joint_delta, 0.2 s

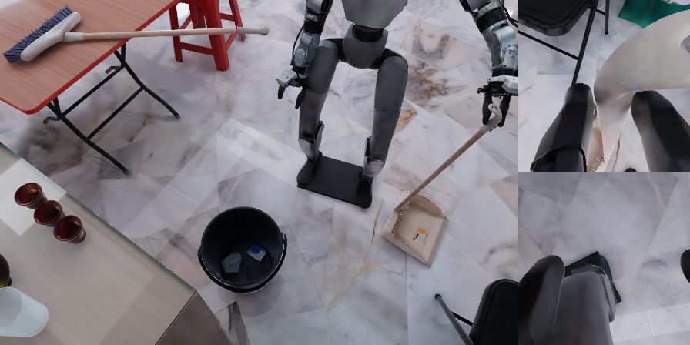R joints -7 0 -18 77 9 -16 3, 131 -198 535, 43 -13 -89, -39 -92 -5, 69. L joints 14 36 27 24 -31 13 -29, 209 395 730, 78 11 -62, 24 -96 13, 21. Camera 1008 53 1501, -48 -22 -85, -35 93 -4

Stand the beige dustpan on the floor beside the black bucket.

L503513519470490499509479
